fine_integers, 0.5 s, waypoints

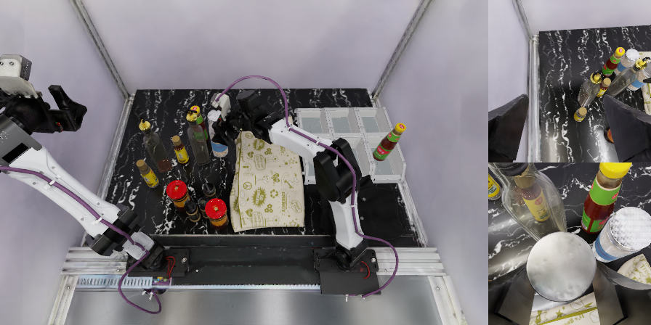R 403 117 171, 28 85 -45, 95 -32 -2, 60. L 249 439 475, 95 -9 -30, -9 -100 1, 86. Camera -189 13 951, 51 1 -86, 0 -100 -1
40301,11729,17064,-18371,-13002,-11072,5968,24902,43883,47525,24783,-1056,18266,8640

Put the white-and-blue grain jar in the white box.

40264,11139,19887,-17951,-12994,-11304,1882,24900,43865,47520,24778,-1058,18261,8640
